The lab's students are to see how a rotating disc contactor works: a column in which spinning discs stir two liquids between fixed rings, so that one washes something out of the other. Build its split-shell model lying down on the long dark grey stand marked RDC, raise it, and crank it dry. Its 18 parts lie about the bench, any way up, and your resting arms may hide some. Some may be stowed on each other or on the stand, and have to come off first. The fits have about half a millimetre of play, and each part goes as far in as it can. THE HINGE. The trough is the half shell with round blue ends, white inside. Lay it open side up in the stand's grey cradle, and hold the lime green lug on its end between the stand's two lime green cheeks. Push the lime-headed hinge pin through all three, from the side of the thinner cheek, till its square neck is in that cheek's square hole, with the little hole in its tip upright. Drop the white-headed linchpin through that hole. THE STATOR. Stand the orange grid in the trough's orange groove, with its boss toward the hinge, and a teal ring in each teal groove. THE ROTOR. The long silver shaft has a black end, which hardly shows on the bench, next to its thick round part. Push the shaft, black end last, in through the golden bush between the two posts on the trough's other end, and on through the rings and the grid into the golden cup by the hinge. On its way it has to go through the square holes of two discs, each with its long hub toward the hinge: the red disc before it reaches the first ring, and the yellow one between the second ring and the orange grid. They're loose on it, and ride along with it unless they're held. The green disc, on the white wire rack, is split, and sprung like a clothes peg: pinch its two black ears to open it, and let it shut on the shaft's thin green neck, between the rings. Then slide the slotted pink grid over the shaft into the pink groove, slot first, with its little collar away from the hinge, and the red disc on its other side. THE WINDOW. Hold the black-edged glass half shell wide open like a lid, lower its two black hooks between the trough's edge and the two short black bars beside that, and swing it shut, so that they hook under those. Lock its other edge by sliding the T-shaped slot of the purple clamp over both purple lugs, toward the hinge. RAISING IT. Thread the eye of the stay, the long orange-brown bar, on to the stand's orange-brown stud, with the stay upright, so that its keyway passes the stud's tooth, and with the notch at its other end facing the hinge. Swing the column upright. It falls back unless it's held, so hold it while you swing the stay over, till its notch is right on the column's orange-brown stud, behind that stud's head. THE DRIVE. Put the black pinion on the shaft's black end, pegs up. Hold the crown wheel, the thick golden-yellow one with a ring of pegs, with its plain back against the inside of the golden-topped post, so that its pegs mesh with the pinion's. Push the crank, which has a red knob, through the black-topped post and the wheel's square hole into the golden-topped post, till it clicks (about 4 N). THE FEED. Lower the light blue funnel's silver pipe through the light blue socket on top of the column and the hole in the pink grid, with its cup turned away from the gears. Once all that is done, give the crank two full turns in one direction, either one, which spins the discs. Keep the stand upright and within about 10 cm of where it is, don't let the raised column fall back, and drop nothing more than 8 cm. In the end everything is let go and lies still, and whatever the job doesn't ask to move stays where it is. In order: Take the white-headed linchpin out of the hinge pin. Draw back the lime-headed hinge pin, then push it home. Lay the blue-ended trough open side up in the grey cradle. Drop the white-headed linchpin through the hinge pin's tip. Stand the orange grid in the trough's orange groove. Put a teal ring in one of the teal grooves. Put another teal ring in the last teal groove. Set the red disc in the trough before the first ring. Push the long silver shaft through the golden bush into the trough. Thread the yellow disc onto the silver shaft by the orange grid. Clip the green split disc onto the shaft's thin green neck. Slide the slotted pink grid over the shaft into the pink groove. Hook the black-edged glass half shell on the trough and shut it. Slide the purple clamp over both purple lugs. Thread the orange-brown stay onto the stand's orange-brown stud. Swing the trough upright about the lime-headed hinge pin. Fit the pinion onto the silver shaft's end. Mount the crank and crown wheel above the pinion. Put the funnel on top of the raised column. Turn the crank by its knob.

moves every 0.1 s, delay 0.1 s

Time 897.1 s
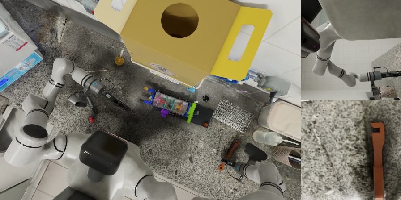C583 R598734193494600493582500443021e571610189 L481672258581497442505600502033e383683264

L495531515507500494500
L497531514506499496500
L499531513505497498500
L499532514504496499500
